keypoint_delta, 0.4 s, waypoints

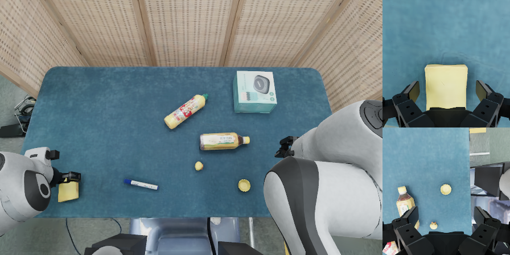R 246 559 85, -1 100 -4, -10 -4 -99, 85. L -463 818 88, 0 100 0, 98 0 19, 85. Camera 853, 1 93 36, 100 -1 0

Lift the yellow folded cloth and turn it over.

L498514500500500498500500502
